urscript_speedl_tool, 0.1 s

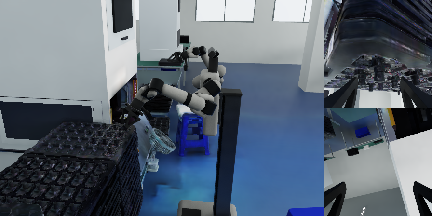R 61 385 2048, -92 38 14, -25 -28 -93, 89. L -179 549 1282, -53 81 -27, 46 0 -89, 55. Camera 782, 0 34 94, 100 0 0

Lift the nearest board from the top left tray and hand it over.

speedl(in_tool([0.000, 0.000, 0.000, 0.00, 0.00, 0.00]), a=5) # right
rq_move(3) # right
speedl(in_tool([0.002, 0.000, 0.012, 0.00, 0.00, 0.00]), a=5) # left
rq_move(97) # left
